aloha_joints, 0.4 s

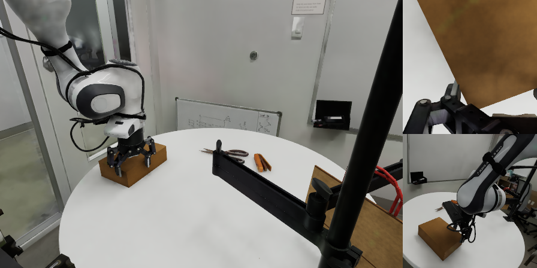R joints 24 55 -9 -109 39 163 97, 569 127 40, 3 9 -100, 91 -42 -1, 88. Camera 108 -379 473, 79 45 -42, 49 -87 0
[0.417, 0.953, -0.158, -1.907, 0.679, 2.837, 1.688, 1.00]

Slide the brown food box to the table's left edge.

[0.520, 1.113, -0.240, -1.637, 0.612, 2.705, 1.862, 1.00]
